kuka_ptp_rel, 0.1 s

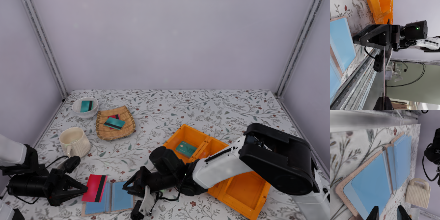R joints 65 128 70 28 -20 -99, 181 136 33, 3 87 -49, 4 48 87, 21. L joints 9 96 26 -63 79 42, 138 253 103, 1 -99 -13, 1 -13 99, 1. Camera -165 -3 668, 76 3 -65, 3 -100 -2

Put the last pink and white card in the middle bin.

R: PTP_REL {A1 0.19, A2 0.95, A3 -0.63, A4 2.41, A5 0.25, A6 0.64}
R: GRIP(26.8)
L: PTP_REL {A1 0.05, A2 0.68, A3 0.24, A4 -0.66, A5 -0.03, A6 1.11}
L: GRIP(0.0)
